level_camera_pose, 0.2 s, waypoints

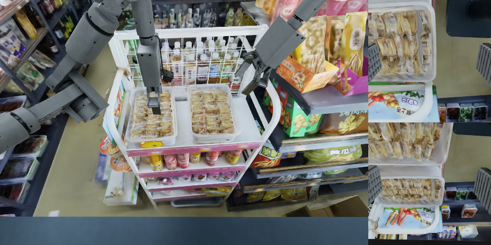R 181 370 448, -42 91 -2, 5 0 -100, 81. L -85 398 393, 0 100 -1, 4 -1 -100, 81. Base. Head 0 52. Camera 666, 0 79 62, 100 0 0
R545592362458591498505500400081 L479599348500600499504499400081 B500500500 E500500

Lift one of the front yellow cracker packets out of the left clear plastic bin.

B508494505
